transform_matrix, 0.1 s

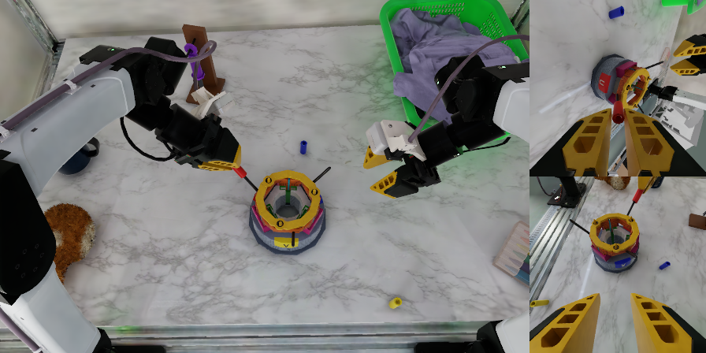R 281 -146 126, -11 73 -67, 99 15 1, 36. L 307 86 133, -19 -66 -72, -17 -70 69, 13. Camera -4 8 696, 45 4 -89, -1 -100 -5
right matrix: -0.107 0.988 -0.108 0.281 0.662 0.151 0.734 -0.146 0.742 0.007 -0.671 0.126; gripper: 0.036
left matrix: 0.968 -0.169 -0.187 0.307 -0.251 -0.704 -0.664 0.086 -0.019 0.690 -0.724 0.133; gripper: 0.013

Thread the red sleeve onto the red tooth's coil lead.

right matrix: -0.107 0.988 -0.109 0.281 0.662 0.152 0.734 -0.146 0.742 0.006 -0.670 0.126
left matrix: 0.971 -0.168 -0.172 0.308 -0.241 -0.704 -0.668 0.084 -0.009 0.690 -0.724 0.129; gripper: 0.000
